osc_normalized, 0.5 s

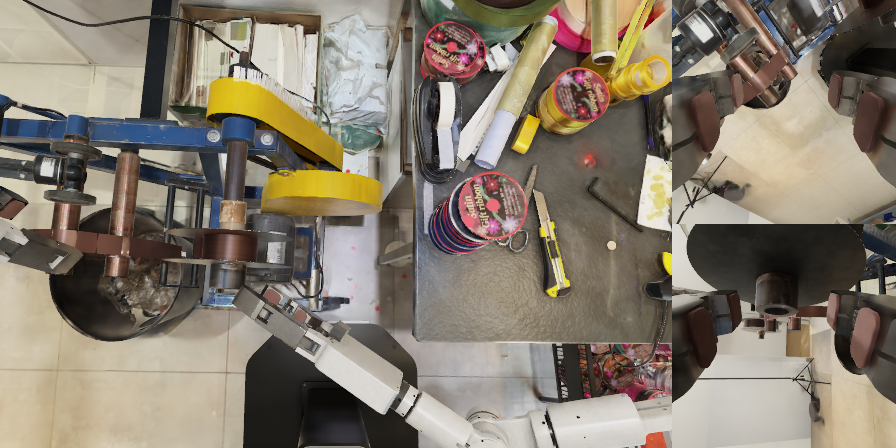R 351 140 11, 54 83 -16, 0 -19 -98, 101. L 440 426 160, -8 -3 -100, -67 -74 8, 102. Camera 364 19 838, 13 -2 -99, 0 -100 2

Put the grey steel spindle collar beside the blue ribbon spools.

[0.015, 0.002, 0.041, -0.001, 0.001, -0.002, -1.00, 0.000, 0.000, 0.000, 0.000, 0.000, 0.000, -1.00]
